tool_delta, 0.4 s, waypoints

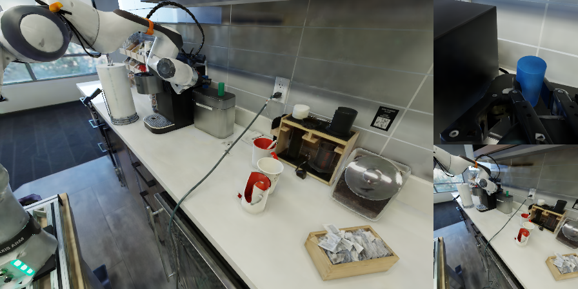R -59 260 1007, 36 36 86, 92 1 -38, 29. Camera 521, 1 54 84, 100 -1 0

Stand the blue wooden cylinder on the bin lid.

R490500504500500500471
